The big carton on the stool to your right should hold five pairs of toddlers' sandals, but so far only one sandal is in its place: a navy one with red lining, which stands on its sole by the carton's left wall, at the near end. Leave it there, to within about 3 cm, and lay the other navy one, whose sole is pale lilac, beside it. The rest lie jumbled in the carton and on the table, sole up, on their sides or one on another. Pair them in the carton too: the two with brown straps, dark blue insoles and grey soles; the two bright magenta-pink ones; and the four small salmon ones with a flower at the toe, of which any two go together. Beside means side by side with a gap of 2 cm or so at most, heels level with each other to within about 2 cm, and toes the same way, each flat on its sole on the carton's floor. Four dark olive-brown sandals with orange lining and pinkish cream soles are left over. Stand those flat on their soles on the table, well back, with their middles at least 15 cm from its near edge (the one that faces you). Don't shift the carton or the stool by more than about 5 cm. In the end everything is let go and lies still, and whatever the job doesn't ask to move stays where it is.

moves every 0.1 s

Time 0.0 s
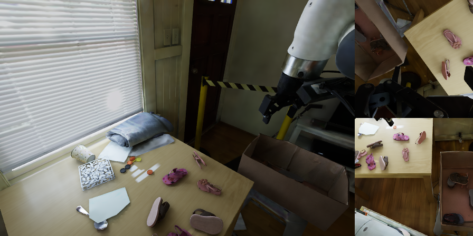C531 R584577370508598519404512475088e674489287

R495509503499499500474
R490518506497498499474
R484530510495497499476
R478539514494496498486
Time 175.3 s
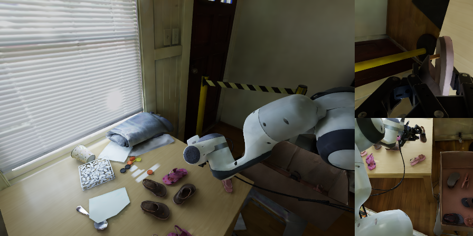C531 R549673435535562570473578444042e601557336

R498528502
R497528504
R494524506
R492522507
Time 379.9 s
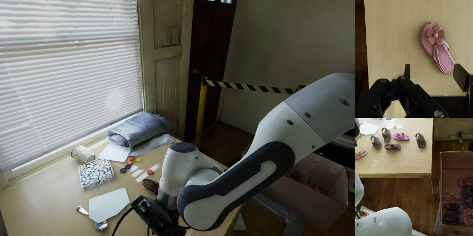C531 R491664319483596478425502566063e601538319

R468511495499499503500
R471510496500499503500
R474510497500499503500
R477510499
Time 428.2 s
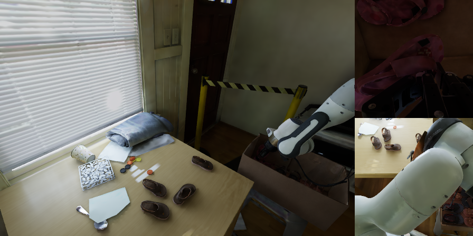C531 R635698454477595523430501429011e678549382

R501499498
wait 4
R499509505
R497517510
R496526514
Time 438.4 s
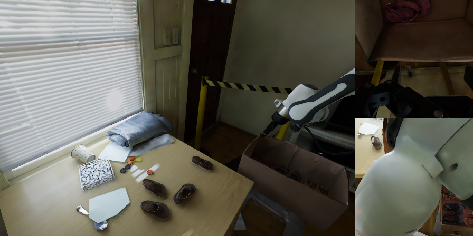C531 R633653457477595523430500429088e684517365

hold
hold
hold
hold
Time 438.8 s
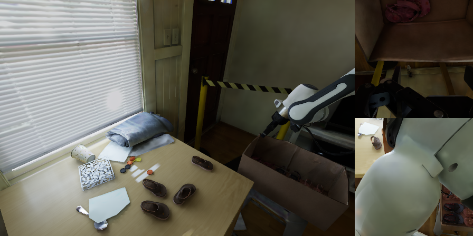C531 R633653457477595523430500429088e684517365

hold
hold
hold
hold
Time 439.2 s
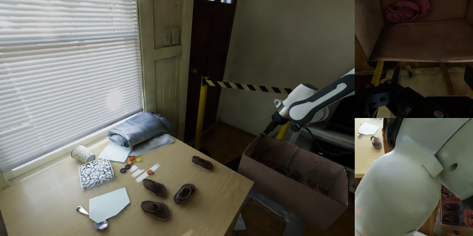C531 R633653457477595523430500429088e684517365

done
